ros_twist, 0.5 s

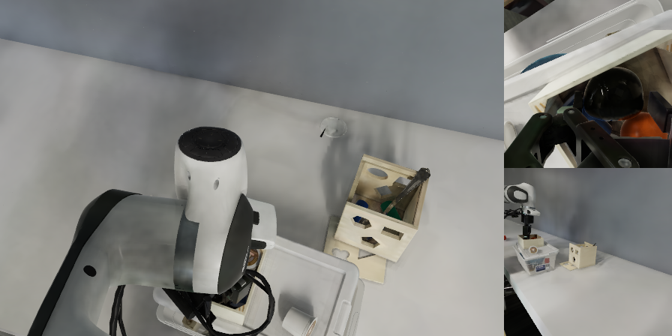R 357 131 164, -13 2 -99, 49 87 -5, 66. Camera 146 -2 869, 53 16 -83, 28 -96 -1

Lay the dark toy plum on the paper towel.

twist: {linear: {x: 0.000, y: -0.001, z: -0.003}, angular: {x: 0.00, y: 0.00, z: 0.00}}
gripper: {position: 0.066}
